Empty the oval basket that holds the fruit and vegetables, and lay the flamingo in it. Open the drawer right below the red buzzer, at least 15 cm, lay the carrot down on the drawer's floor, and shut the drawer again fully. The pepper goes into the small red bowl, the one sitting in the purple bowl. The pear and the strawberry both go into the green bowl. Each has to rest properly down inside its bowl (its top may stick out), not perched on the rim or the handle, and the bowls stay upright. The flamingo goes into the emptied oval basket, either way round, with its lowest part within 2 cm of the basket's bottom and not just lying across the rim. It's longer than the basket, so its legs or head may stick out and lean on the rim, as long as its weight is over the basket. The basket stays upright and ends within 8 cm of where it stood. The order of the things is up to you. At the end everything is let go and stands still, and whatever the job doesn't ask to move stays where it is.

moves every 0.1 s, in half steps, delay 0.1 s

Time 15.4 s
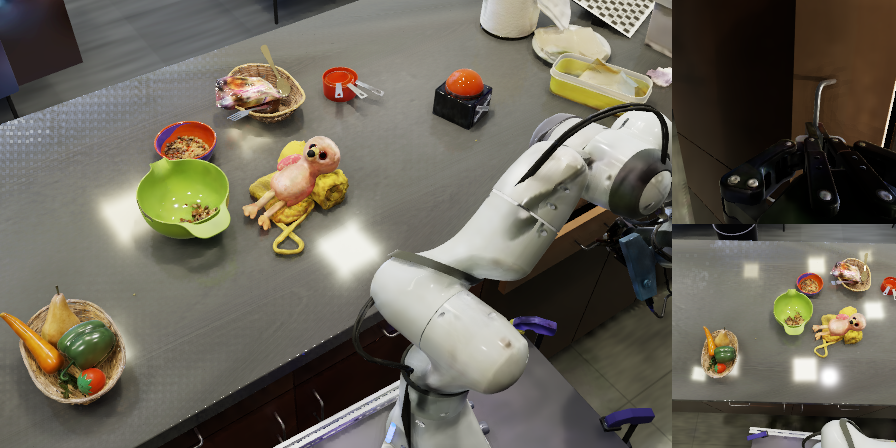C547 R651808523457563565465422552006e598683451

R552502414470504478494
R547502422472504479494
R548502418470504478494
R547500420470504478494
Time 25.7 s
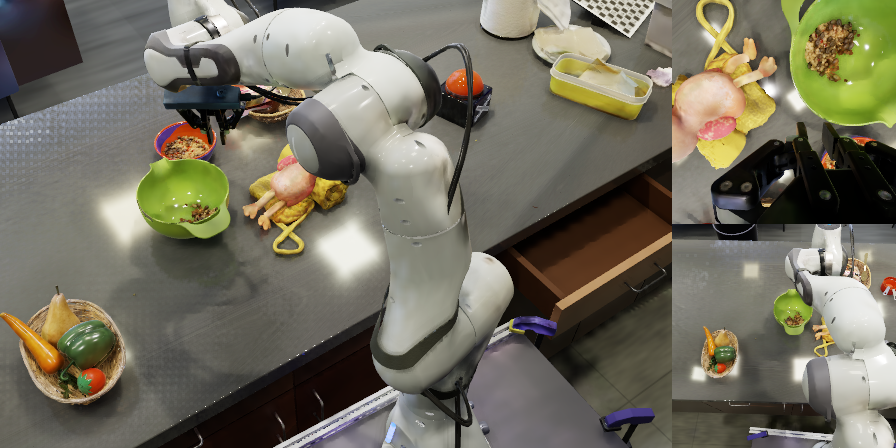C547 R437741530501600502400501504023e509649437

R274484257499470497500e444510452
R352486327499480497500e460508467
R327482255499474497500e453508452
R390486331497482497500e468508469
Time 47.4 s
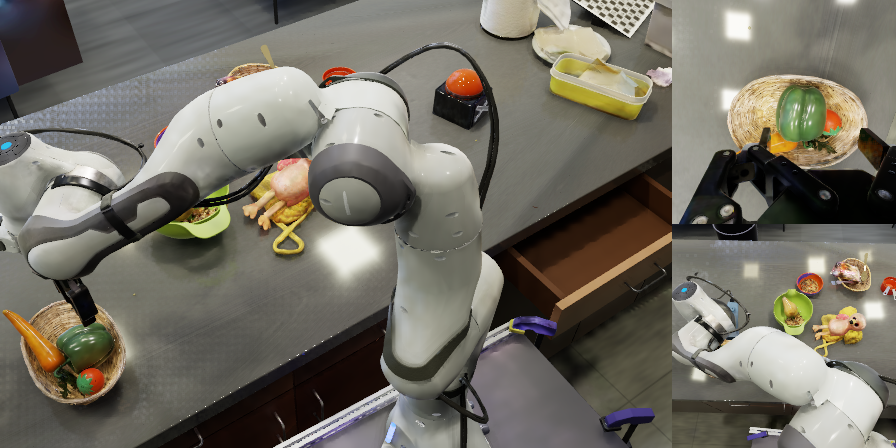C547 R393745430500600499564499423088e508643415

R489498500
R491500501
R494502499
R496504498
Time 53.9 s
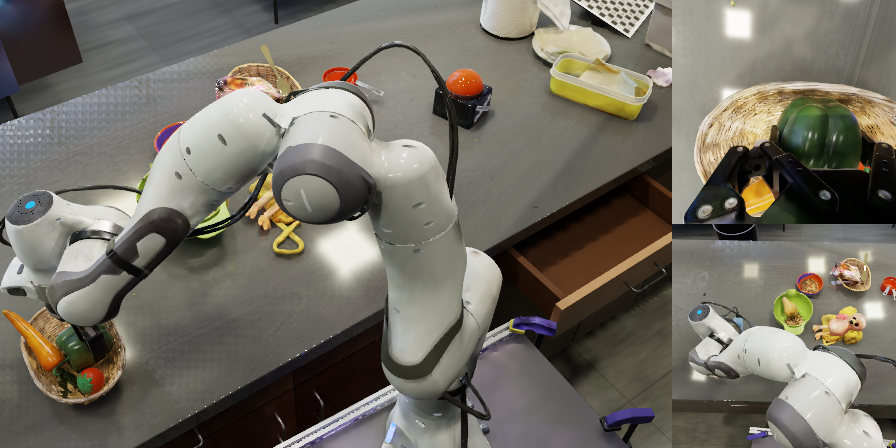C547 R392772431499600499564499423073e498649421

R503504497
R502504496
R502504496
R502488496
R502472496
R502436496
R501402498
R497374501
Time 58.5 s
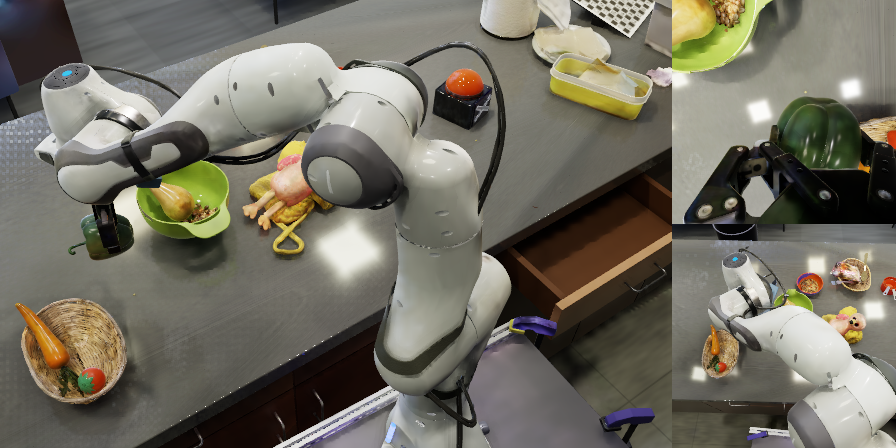C547 R401743469495600500529501404073e510643423

R513500586503532508490
R507502570504526506490
R505502574504528506490
R505502579503530508490
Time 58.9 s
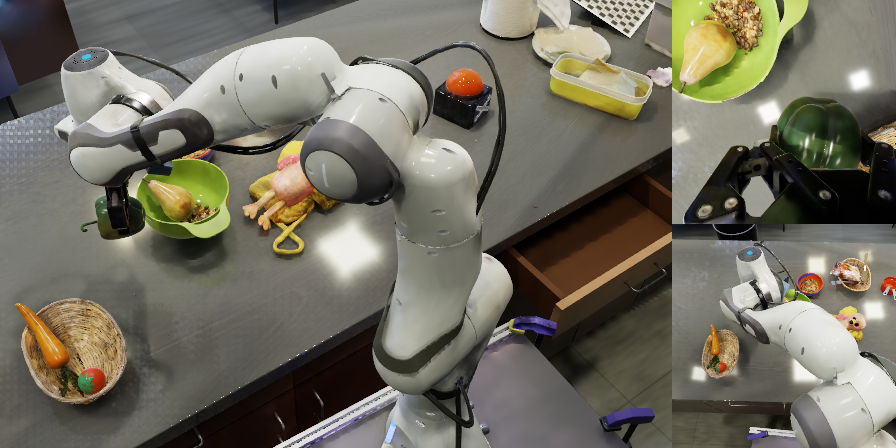C547 R404742481494600501517502402073e511644425

R507502590503532508490
R505502574503526508490
R503502578503526508490
R505502580503530508490
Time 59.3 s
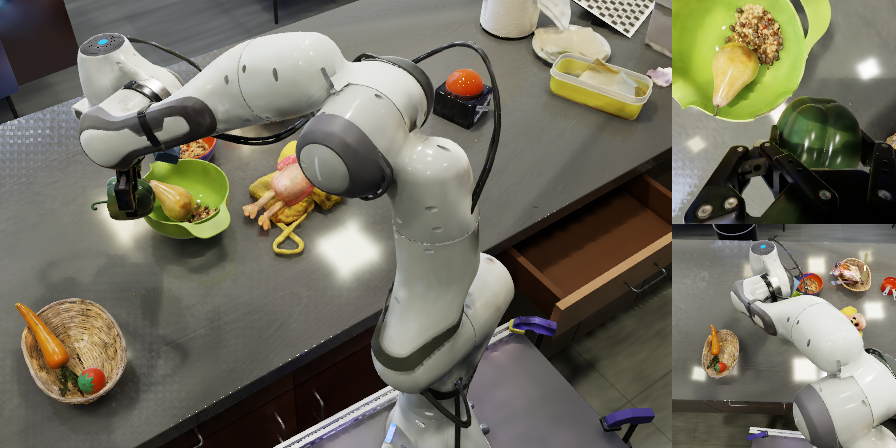C547 R406742492492600503505503400073e510645428

R506502592503532508490
R502502575504526506490
R503502578504528506490
R502502581504530506490
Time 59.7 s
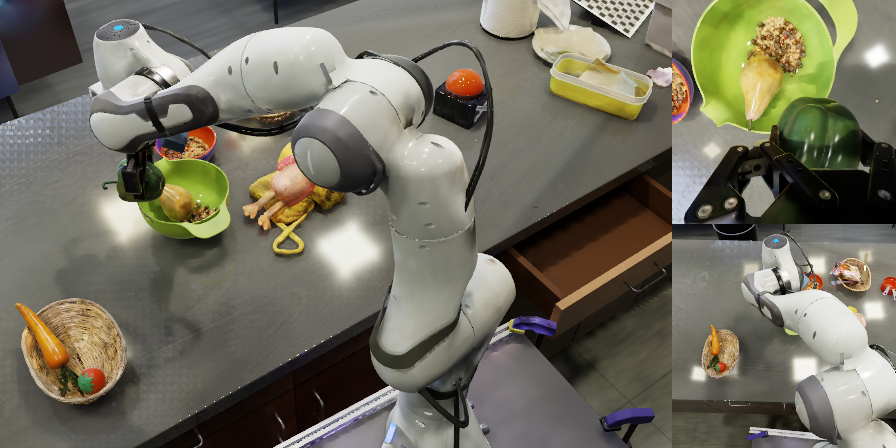C547 R409742503490599504492504400073e510646431

R505502594503532508490
R502502577504526506490
R505502580504528506490
R503502584504530506490
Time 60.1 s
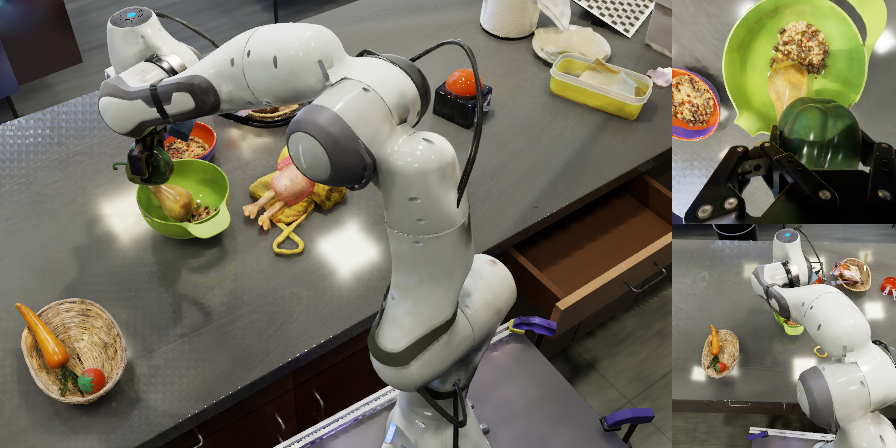C547 R411743515489599506480504402073e508648435

R505500594503532508490
R502500577504526506490
R505502580504526506490
R505502585502528505490
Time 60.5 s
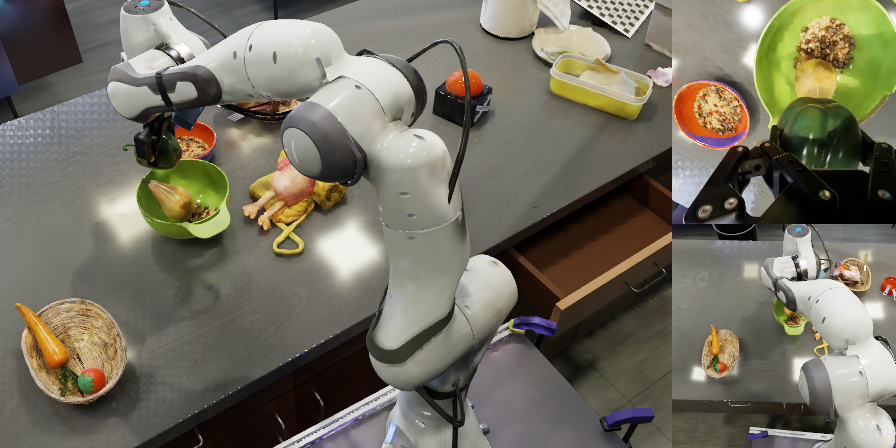C547 R414743526488599508468504405073e507651440

R505500594502532505490
R503500578502526505490
R505502579503528503490
R506502581501530503490
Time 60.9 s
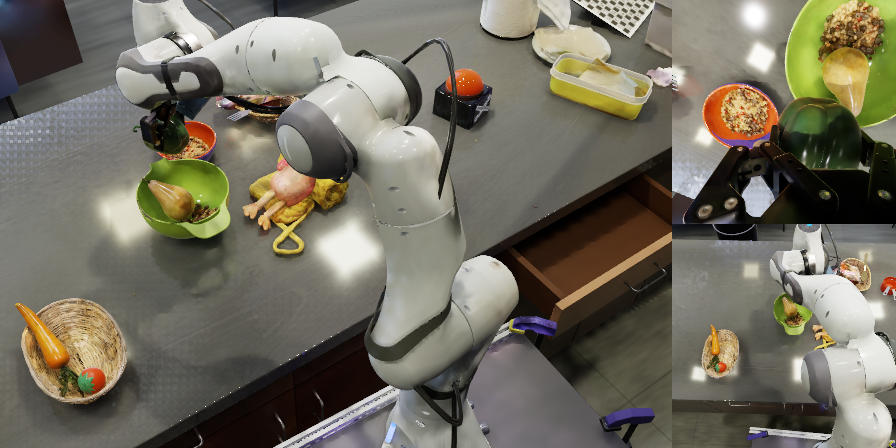C547 R416743538487599511456504410073e505655445

R511500592501532503490
R507500575501526503490
R506514577501524503490
R503526578501524503490
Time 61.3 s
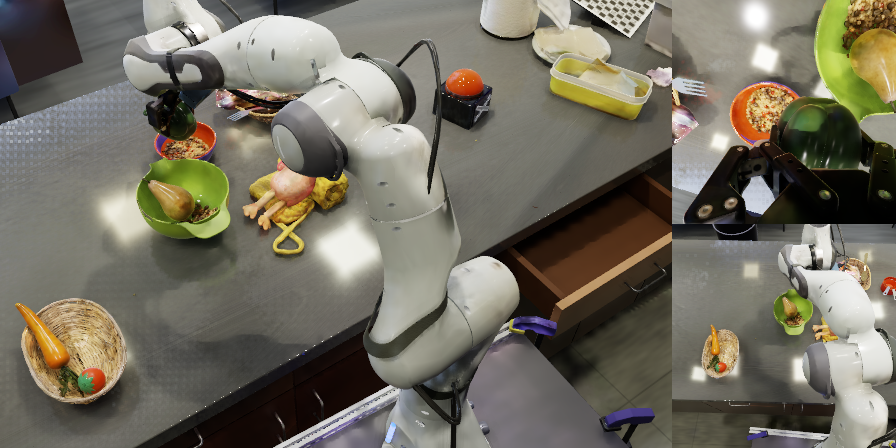C547 R418743550486598513445503416073e504660450

R505536585501526503490
R501530568501520503490
R497546558502514501490
R493560547502510501490
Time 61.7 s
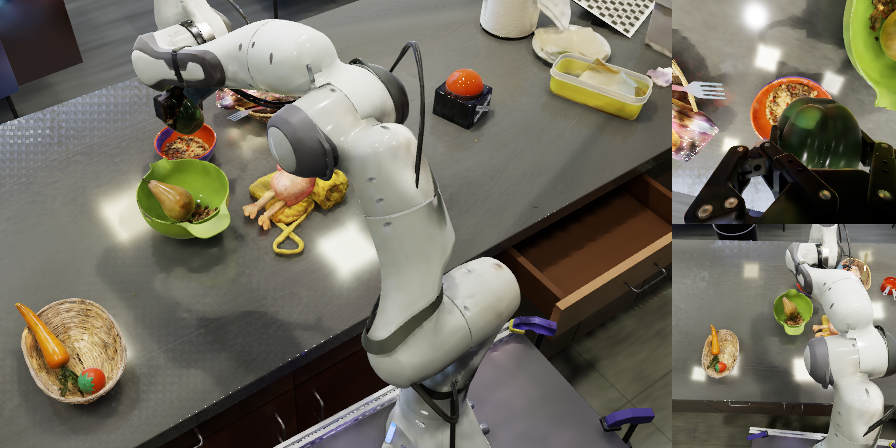C547 R420748560486598514438502422073e502666455

R490568544502506501490
R490558539502506501490
R488554534504504502490
R485546529506504502490
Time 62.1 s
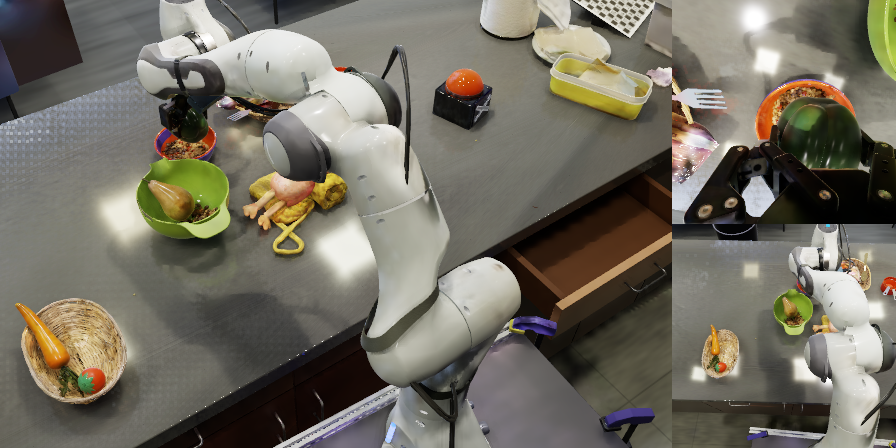C547 R421758564487598512436501423073e500672460

R484540521506502502490
R486534518506502501490
R487528516506502501490
R487520516508502501490
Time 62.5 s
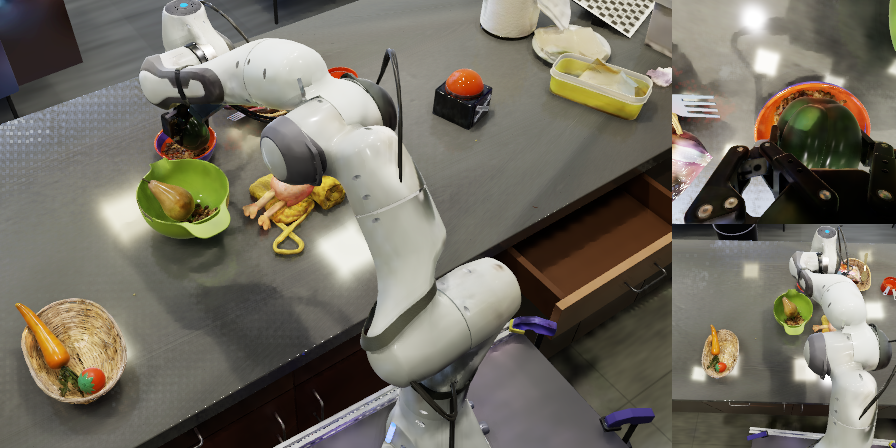C547 R421765565488599512436501424073e498676462

R487516516508502501490
R487516514508502501490
R490516513506502501490
R490516513506502501490
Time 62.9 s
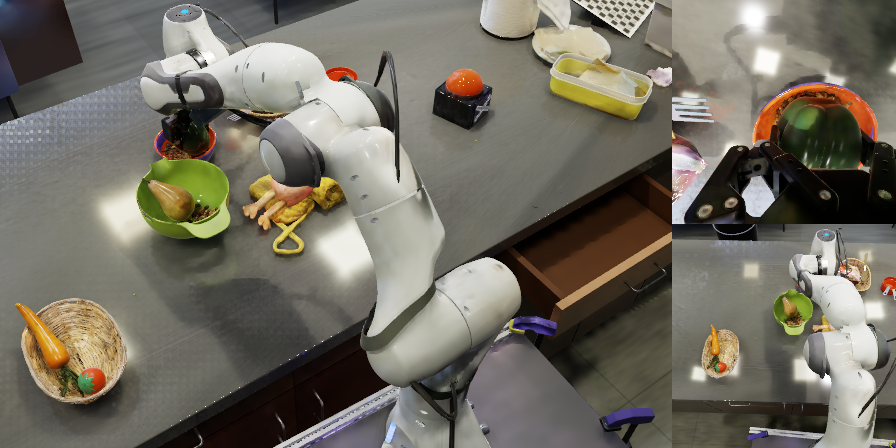C547 R420768566487598512436501424073e498678463

R490512513506502501490
R490506513506502501490
R490500513506502501490
R491496511506502501490
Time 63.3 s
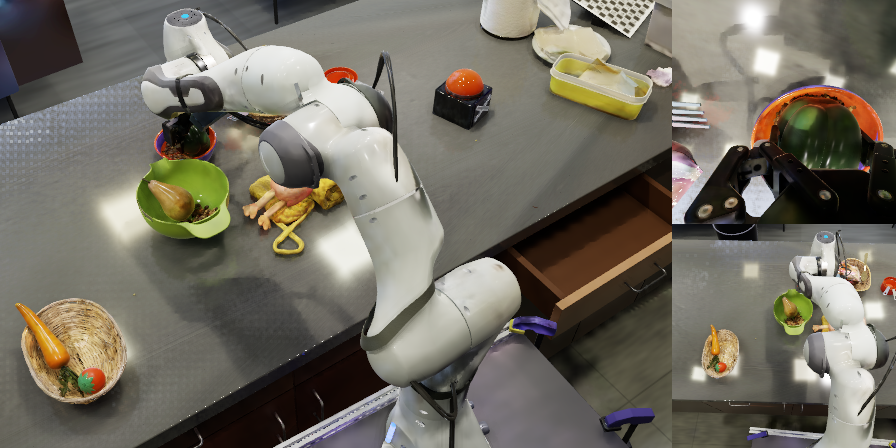C547 R420771566487598512436501424073e497679463

R491496511506502501490
R492496509506502501490
R492498508506502501490
R495500507
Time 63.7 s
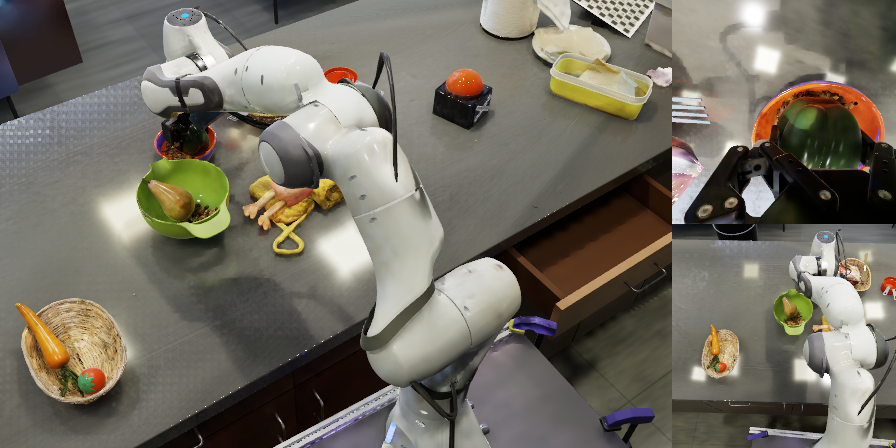C547 R419770567486598513435501424073e497679463

R497502503
hold
hold
hold
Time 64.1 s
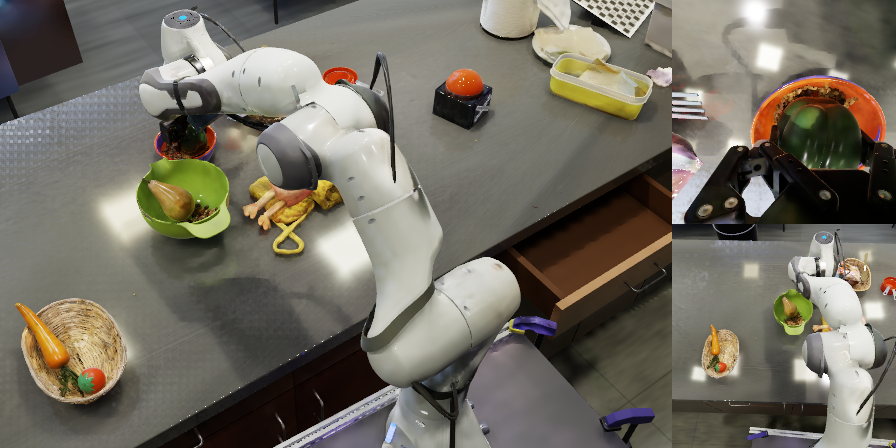C547 R418770568487598515435503424073e497680463

R504498500
hold
hold
hold
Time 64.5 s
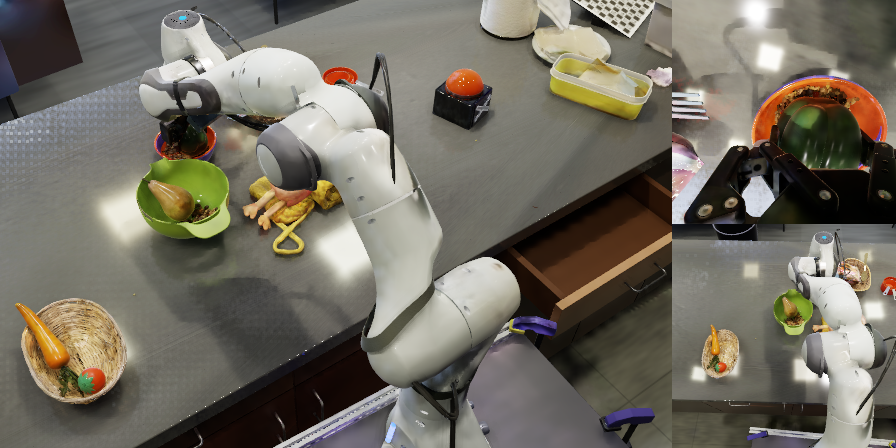C547 R418770568487598515435503424073e497680463

hold
R503498499500500500515
R503498499500500500515
R503500499500500500515
R503500499500500500510
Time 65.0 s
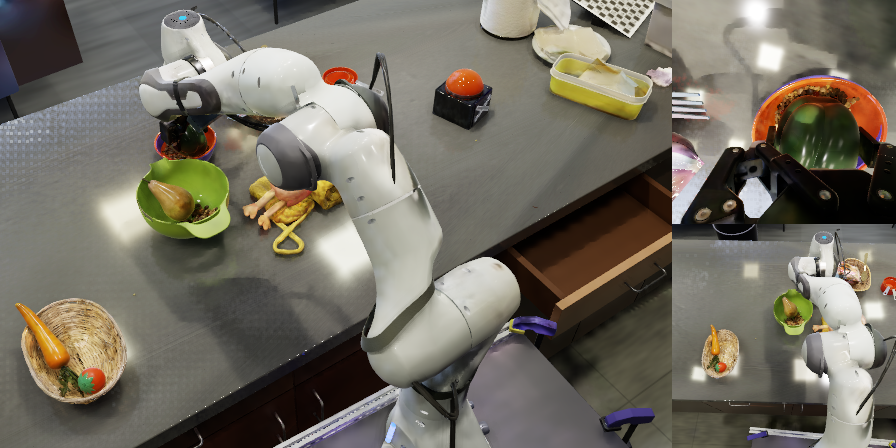C547 R418770568487598515435503424082e497680463

hold
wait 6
R501476498
R501454498
R499408493
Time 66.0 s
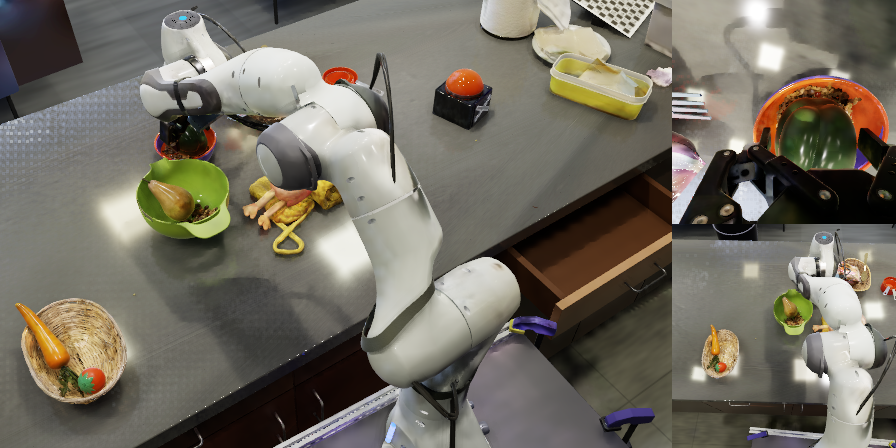C547 R419770568487598516435503424087e497679463

R497372486
R489360454
R478362425497502501500
R470404404
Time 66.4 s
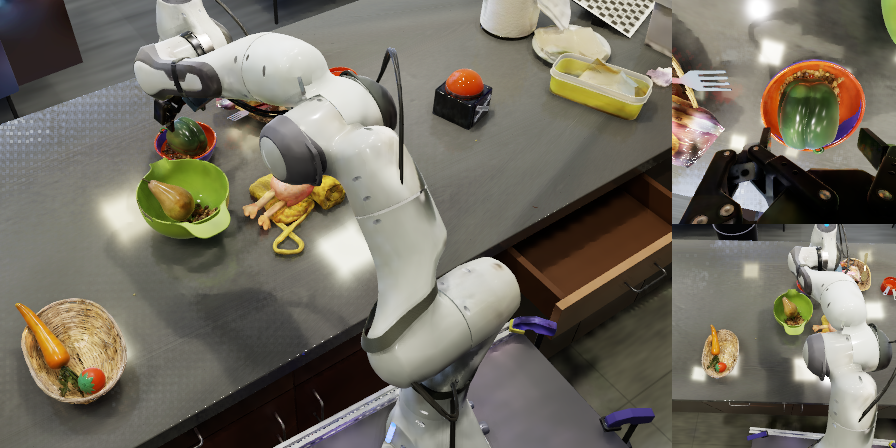C547 R418753567485597517434503425087e499673459

R470448389
R474480384494502498500
R486498411
R485500418
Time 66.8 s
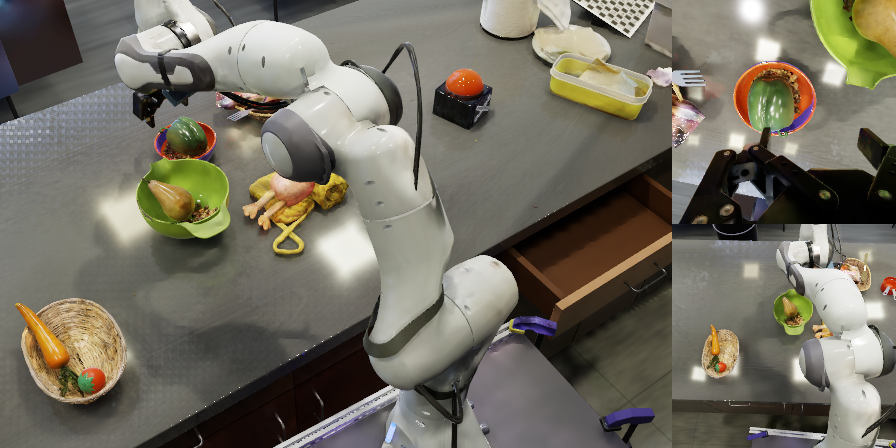C547 R412743553484597517434502425087e500664452

R483500419500502500500
R478498410
R480498424502502501500
R480496420
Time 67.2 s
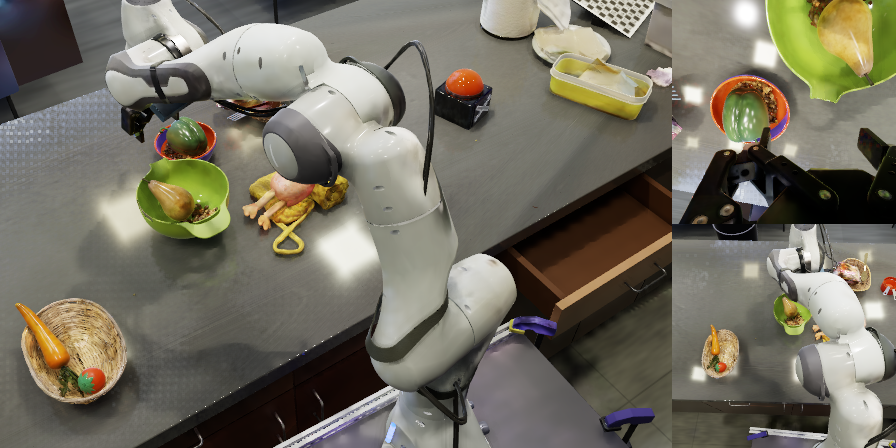C547 R408743542485597516433502426087e501659446

R479494417501502503500
R476494409
R482494427
R480494424501502503500
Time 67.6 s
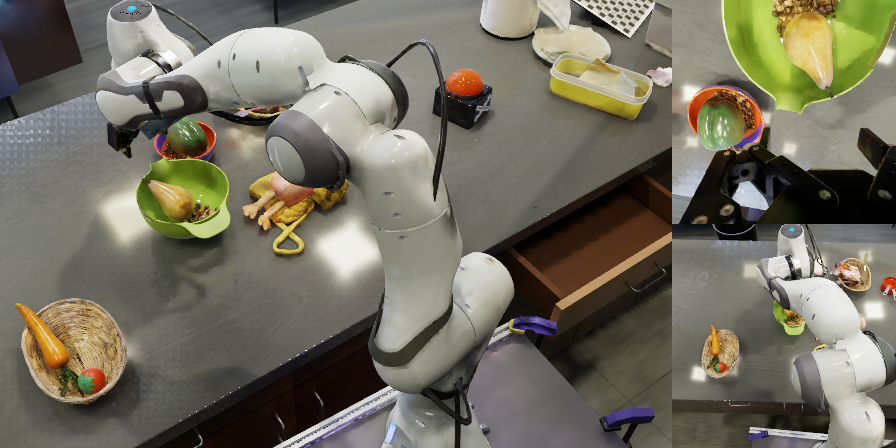C547 R404743530484597517433502426087e502655441

R479494421
R474496413503504503500
R481496429
R478494425
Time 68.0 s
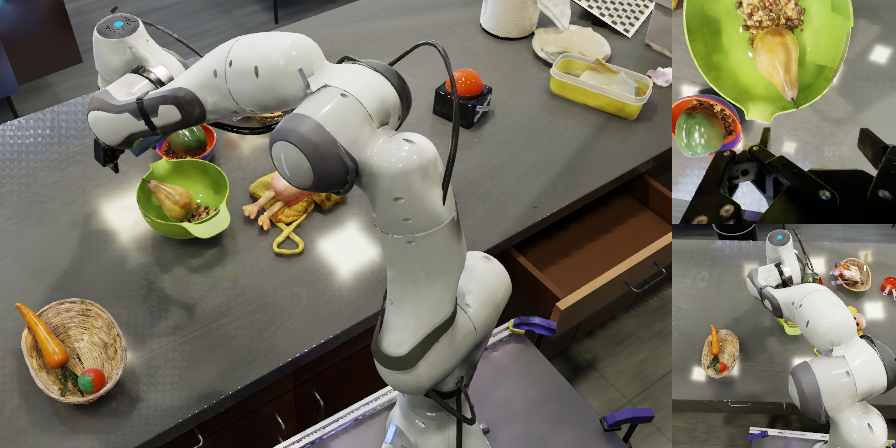C547 R400743519483597518432501427087e503651436

R479494423
R473494416501502503500
R479494432
R478494430
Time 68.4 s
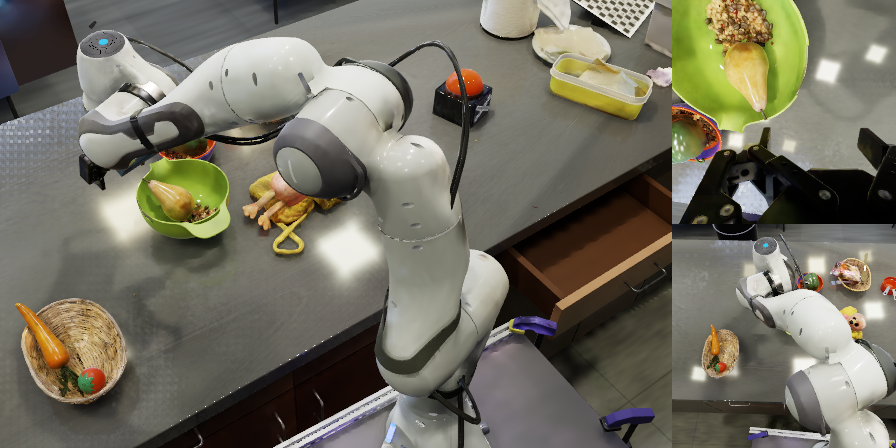C547 R396743507482597518431501427087e504649431

R477494427501504503500
R472494418
R477494433
R476492429501502503500
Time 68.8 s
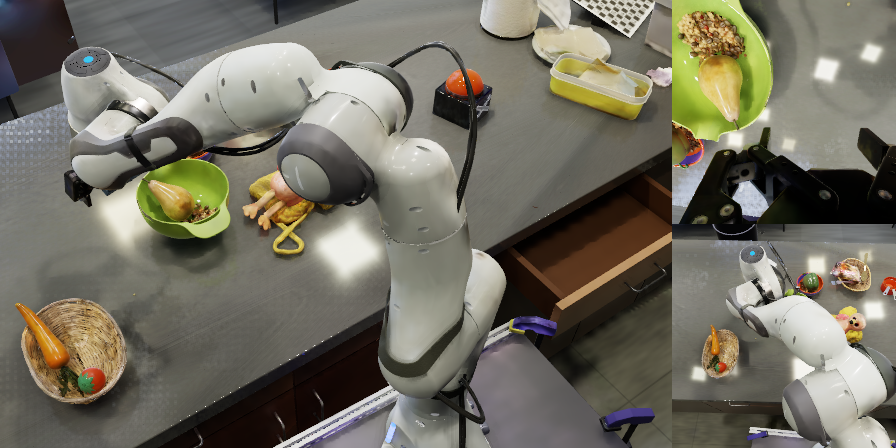C547 R392743496481596519431501428087e504647427

R474492428
R471492420503504503500
R476494435
R475494431
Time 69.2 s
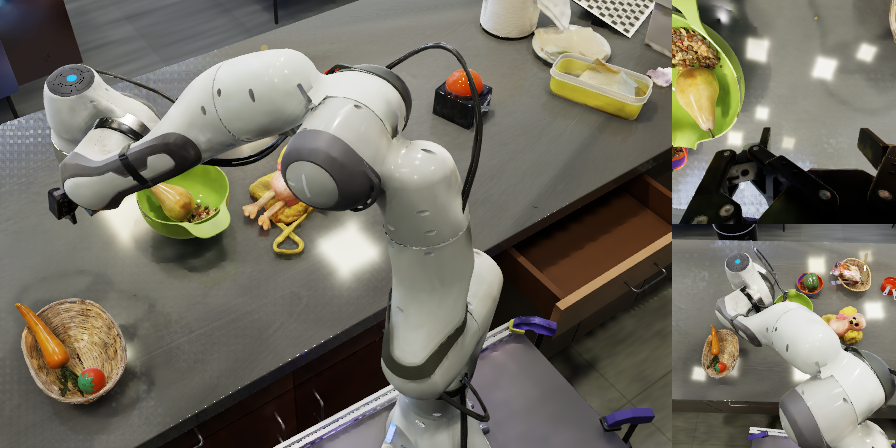C547 R388742485481596520430500429087e505646424

R474494428
R471494420501504503500
R475494437
R475494432
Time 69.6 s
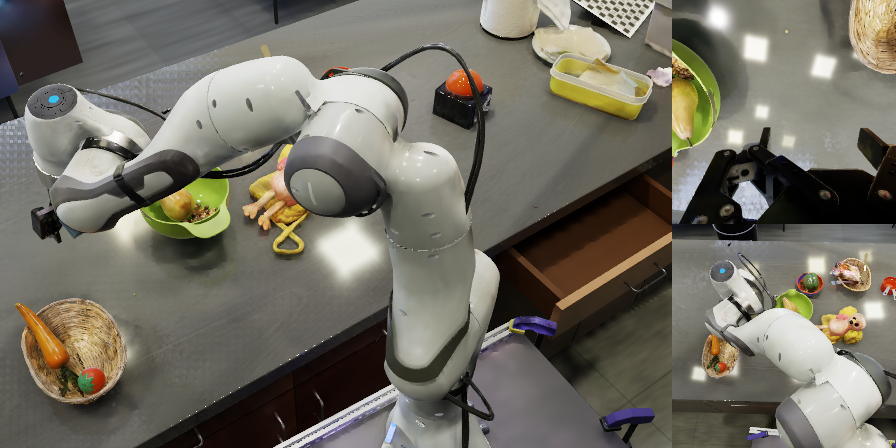C547 R384742474480596520429500429087e505645421

R473492432501502503500
R469492421
R473494436501502503500
R473494432
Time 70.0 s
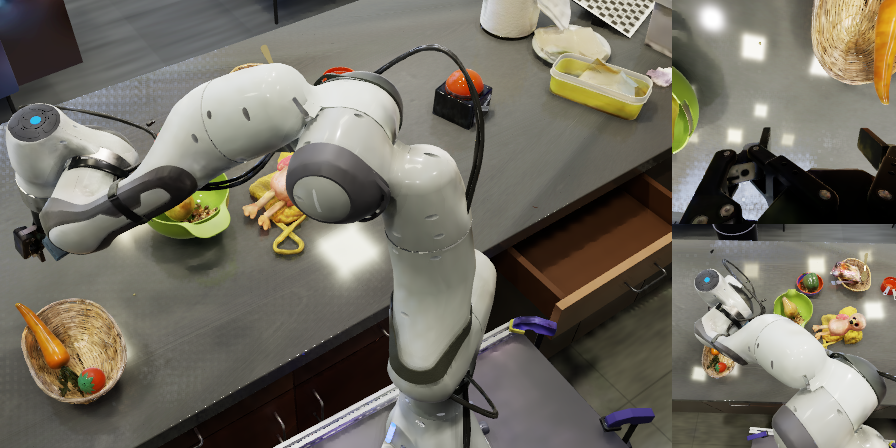C547 R380742463479595521429500430087e504645418

R474494430501504503500
R470494424
R473494436
R476494444
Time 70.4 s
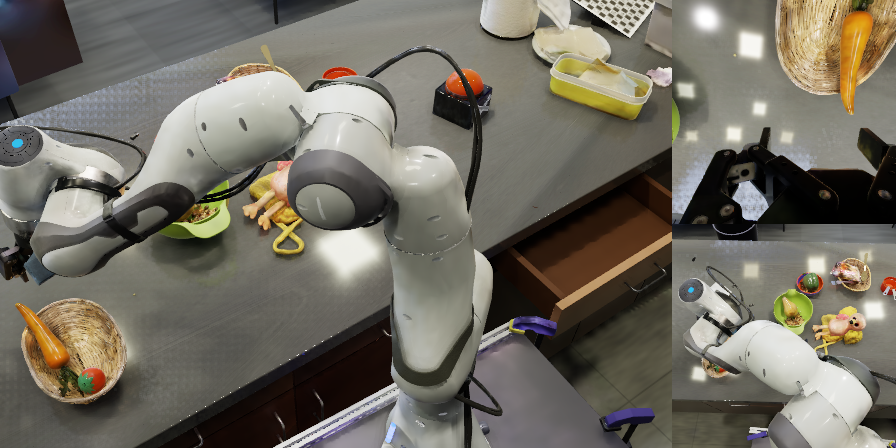C547 R377742451477595522429499430087e503645416

R478496456500504500500
R479496463
R480496465
R480496472
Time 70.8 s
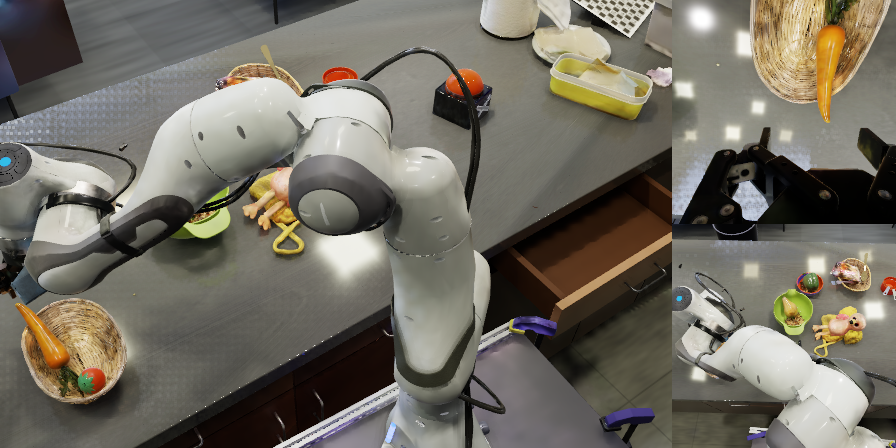C547 R374741443476595522428498430087e503645414

R480496476
R482496481
R481498483501504498500
R480498485
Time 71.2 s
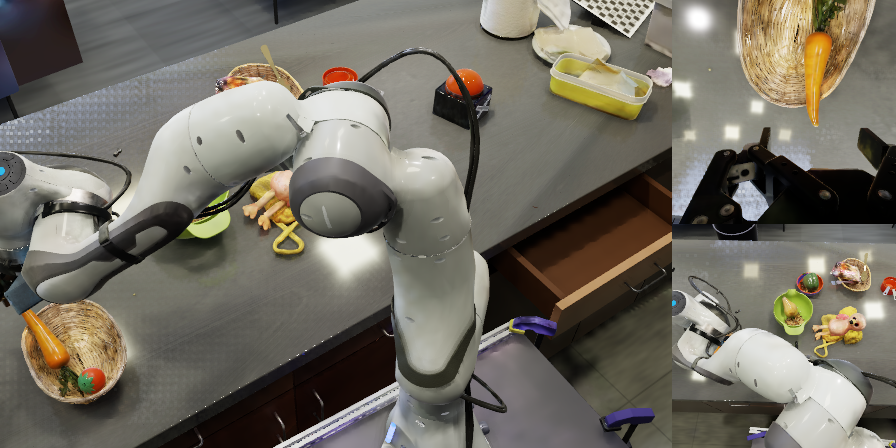C547 R373741439476594522428498431087e503645413

R480498485
R481498488
R481498494
R484500497
